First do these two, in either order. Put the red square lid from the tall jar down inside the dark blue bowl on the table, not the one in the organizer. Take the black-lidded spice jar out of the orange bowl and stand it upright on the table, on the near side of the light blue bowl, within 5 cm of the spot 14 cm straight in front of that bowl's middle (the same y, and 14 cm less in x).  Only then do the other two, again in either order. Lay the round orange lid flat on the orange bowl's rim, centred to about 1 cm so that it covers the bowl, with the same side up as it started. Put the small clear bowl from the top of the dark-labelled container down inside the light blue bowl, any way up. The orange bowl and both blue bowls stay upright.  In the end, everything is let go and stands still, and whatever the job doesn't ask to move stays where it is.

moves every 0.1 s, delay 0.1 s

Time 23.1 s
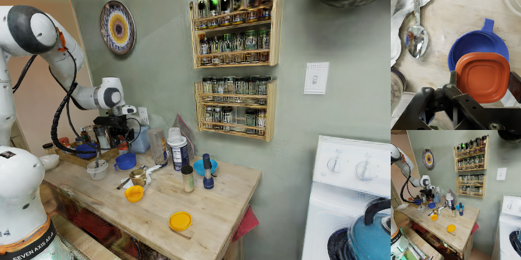C522 R396610479497600500408497539065e386481379

R495519504500500497490
R497516503
R498514502500501497490
R499513502500501497490
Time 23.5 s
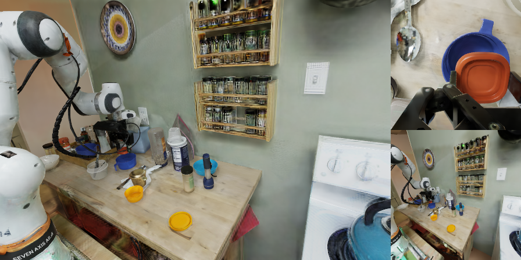C522 R394615480497600500408497538065e387483383

R499513502
R499514502
R499514501
R499513501
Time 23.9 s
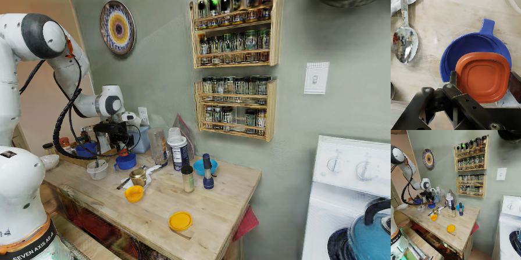C522 R394618480497600500408497538065e388484384

R500510501
R500507501
R501504501
R501503501500500497490
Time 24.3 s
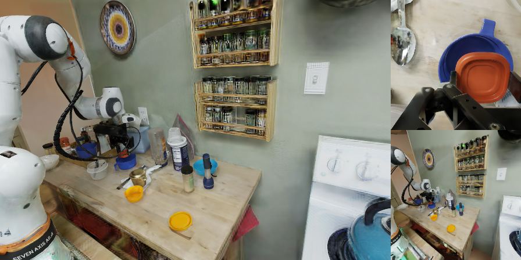C522 R393620480497600500408497538065e388485385

R500503501
R501503500
R501502500
R502501500
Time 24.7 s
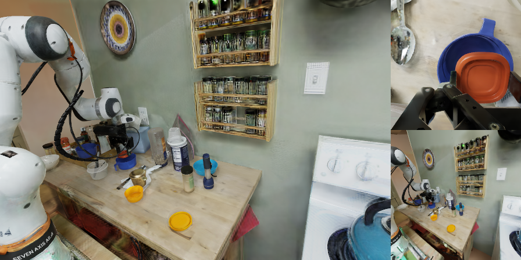C522 R393620480499600500408499538065e388485386

hold
hold
hold
hold
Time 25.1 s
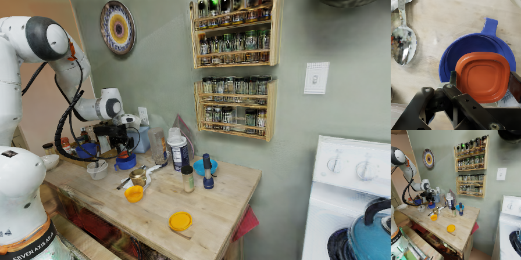C522 R394621480499600500408499538065e388485386

hold
R501507499
R502514498
R502514498
R502518498
R501517499
R500516499
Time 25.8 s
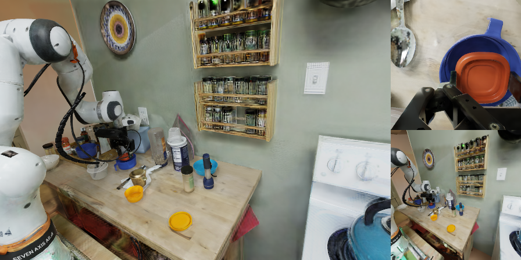C522 R394624480499600500407499538065e388486388

R500513499
R500511500
R500510500
R500510500
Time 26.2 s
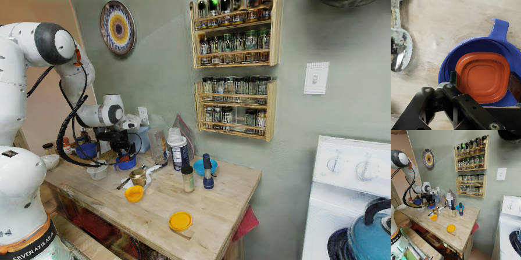C522 R394628480499600500407499538065e389488390

R500510500
R500509500
R500507500
R500504500
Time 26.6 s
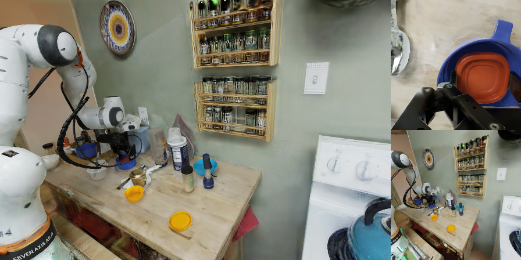C522 R394631480499600500407499538065e389489391

hold
hold
hold
hold
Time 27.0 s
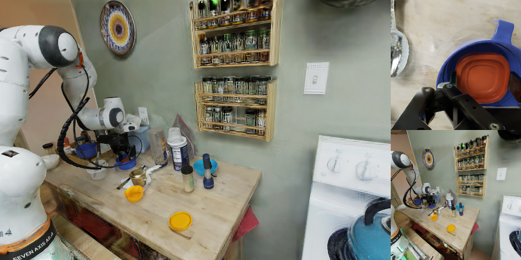C522 R394632480499600500407499538065e390489392

R500500500500501500514
hold
hold
R500500500500500500496
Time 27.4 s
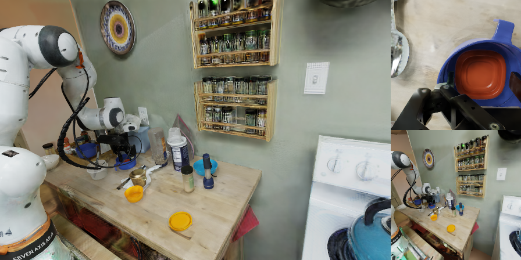C522 R394632480499600500408499538072e389489392

hold
hold
hold
hold
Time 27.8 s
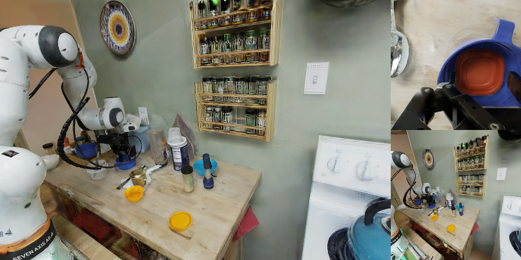C522 R394632480499600500408499538067e389489392

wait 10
R500488500
R500475500
R503460497
R505446492501501499500
R515436480502502499500
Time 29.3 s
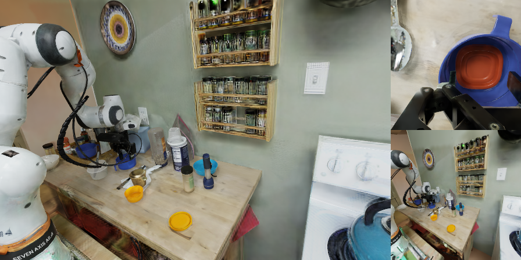C522 R395627481500600501408500538067e389487389

R524432467503502499500
R535433455504503499520
R542436448504502499520
R548441448504502499517
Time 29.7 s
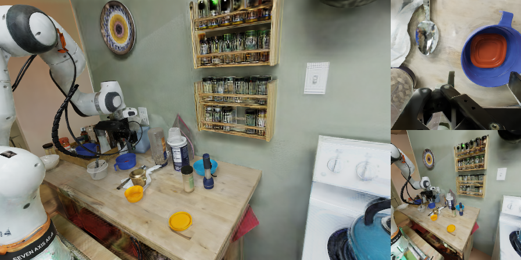C522 R403610477504600506409501541074e386480376

R551444451504502499508
R554448458505502500500
R556452465505502500500
R551460475504502500500
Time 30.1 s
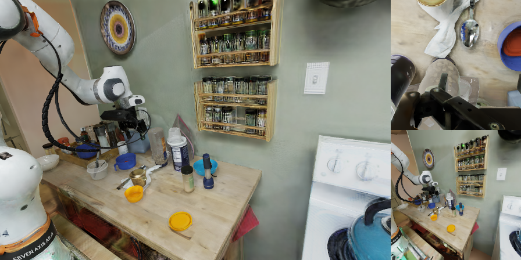C522 R421594467507599511410501544087e383474361

R545468483504501500500
R539474490503501501500
R527481495
R528483501502500502500
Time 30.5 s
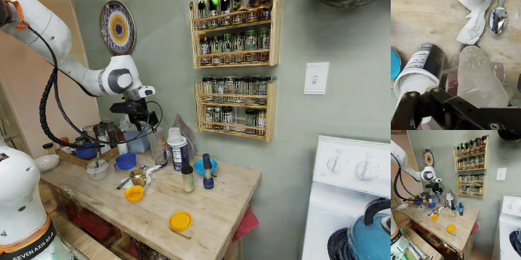C522 R436585462510598515412502547087e382473354

R532483505502500502500
R538482508503500502500
R532487507
R533490508502499502500
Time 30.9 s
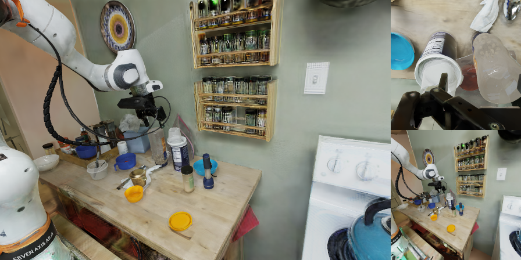C522 R446580462512597519413501549087e383473355

R531493509501499502500
R530494510501499502500
R528494510501500502500
R524495509
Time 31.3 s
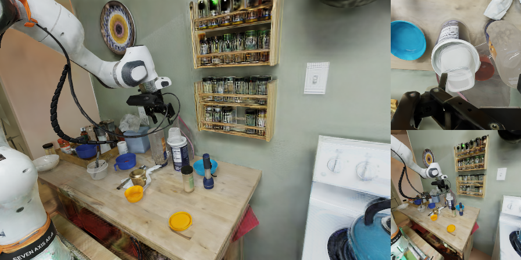C522 R456577464514597520413502550087e386474357

R515496507
R512497505501499503500
R509497504501498503500
R509497502501498503500
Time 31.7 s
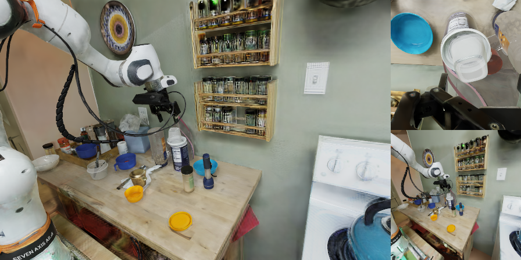C522 R462577465514597521414502551087e388475360

R510497502501498502500
R510498502
R510498502
R509498503501499503500
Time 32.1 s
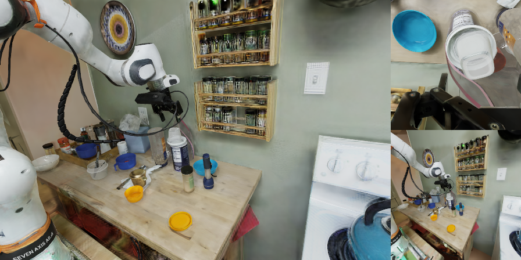C522 R464576465515597521414502551087e389475360

R506498503501499503500
R504498503501499503500
R502499503501498503500
R500499503501498503500
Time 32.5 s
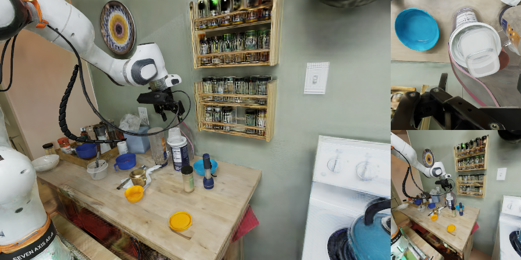C522 R466576465515597522414501551087e390475361

R500499503501498502500
R500499503
R501499502
hold
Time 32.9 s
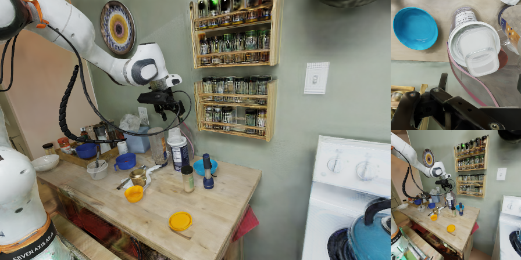C522 R466576465513596523414500550087e390475361

hold
R498500501
R498500501
hold
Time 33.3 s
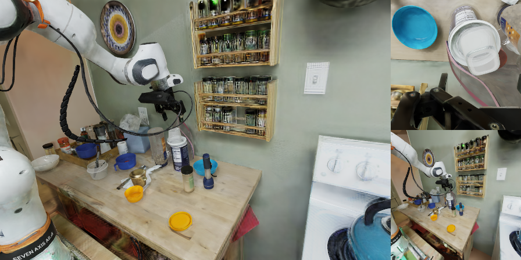C522 R467576466512597523413499549087e390475361

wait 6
R499502500500497500500
R498505501500493500500
R498510502500487500500
R498514503500482500500
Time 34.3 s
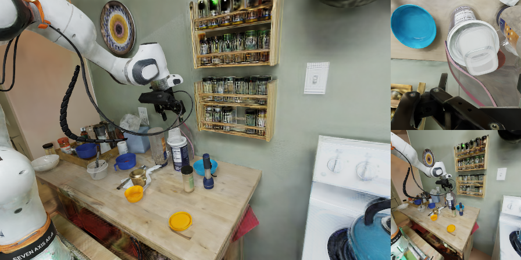C522 R466576466511597523411499546087e390475362

R498517503500478500500
R499518504500476500500
R500520504500480499500
R501519504501484499500
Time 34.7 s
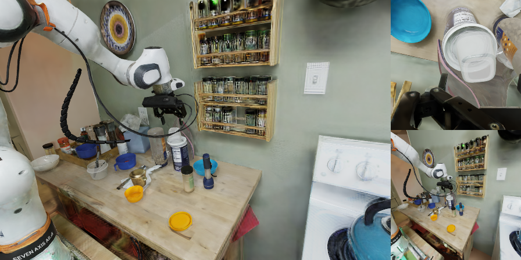C522 R465581467505597524404498527087e392476364

R502518505501489499500
R503512505501493498500
R504510505501496498500
R504509505502498498500
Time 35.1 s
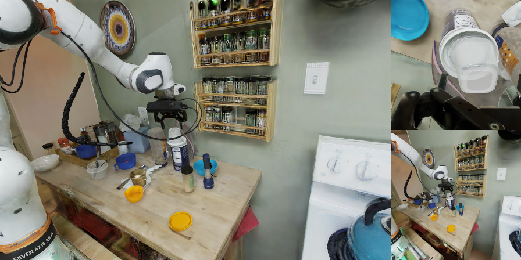C522 R464586467502597524401498516087e394477366

R504509504502499498500
R504510504502499498500
R504511503
R503509503
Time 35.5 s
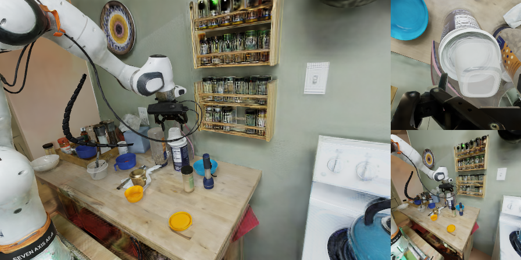C522 R464588467501597524401498515087e394478367

R503506502
R503504502
R503502501
R503501501502500498500
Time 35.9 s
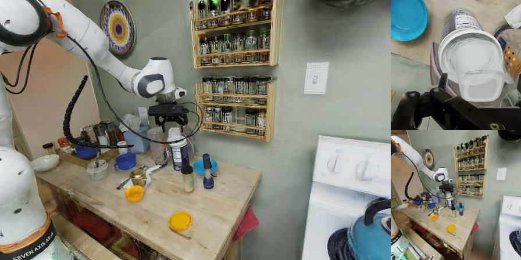C522 R464590468501597524401498514087e395478368

R502501500
hold
R499502499
R498501499
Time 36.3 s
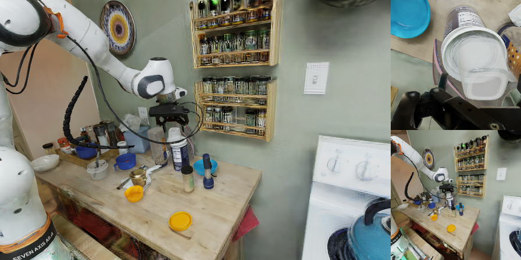C522 R465590468503597525401499514087e395478368

hold
hold
hold
hold
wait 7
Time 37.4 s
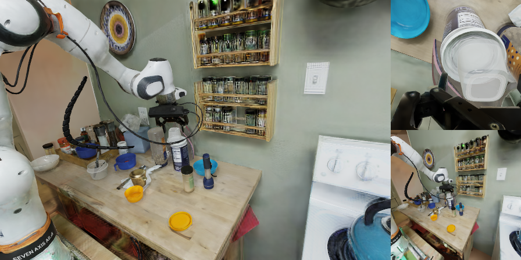C522 R465590468503597525401499514087e395478368

hold
hold
hold
R500500499500500500460
R500500499500500500460
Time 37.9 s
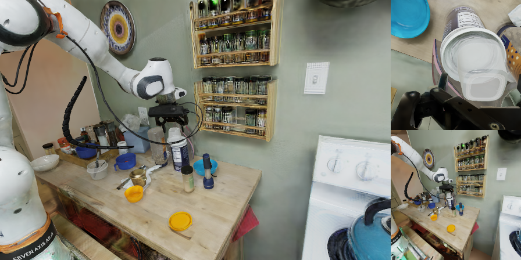C522 R465590468503597526401499514085e395478368

R500500499500500500460
R500500500500500500460
R500500500500500500460
R500500500500500500460
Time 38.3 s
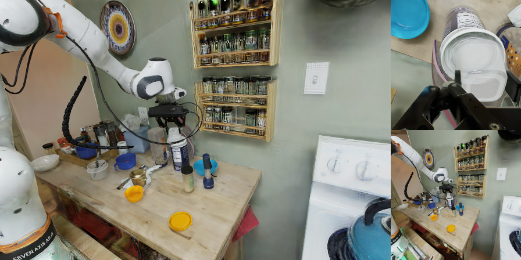C522 R465590468503597526401499514055e395478368

R500500500500500500460
R500500500500500500460
R500500500500500500460
hold
